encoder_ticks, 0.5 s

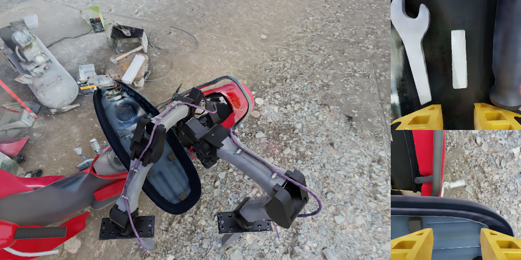R joints 42 75 68 -69 11 96, 213 -79 766, 30 1 -95, -79 -56 -25, 36. L joints -31 138 117 -52 -9 27, 473 -27 629, 33 -3 -94, -80 -54 -26, 21. Camera -171 -18 1530, 55 -4 -83, -5 -100 1
2524,2903,2822,1260,2173,3144,36,1694,3618,3381,1462,1949,2360,21

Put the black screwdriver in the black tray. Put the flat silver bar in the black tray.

2525,2903,2822,1268,2173,3136,36,1668,3581,3528,1282,1941,2331,22
